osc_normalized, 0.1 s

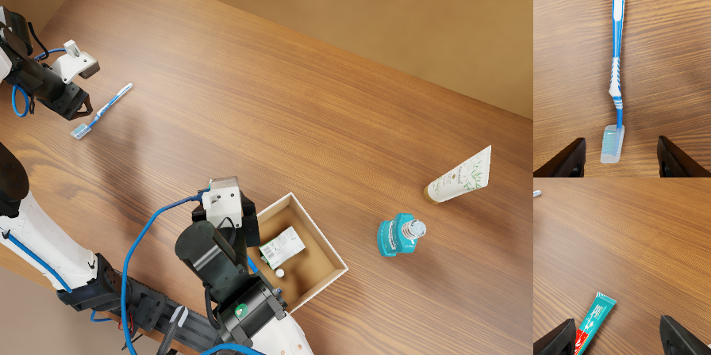R 245 105 171, 69 45 -57, 55 -83 0, 53. L 315 513 86, 17 -2 -98, -17 -99 -1, 46. Camera 146 -21 778, 26 12 -96, 42 -91 0

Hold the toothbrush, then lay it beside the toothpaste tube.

[-0.005, 0.001, -0.001, -0.003, -0.001, 0.004, -0.11, 0.028, 0.002, -0.068, 0.001, -0.017, -0.008, 0.04]
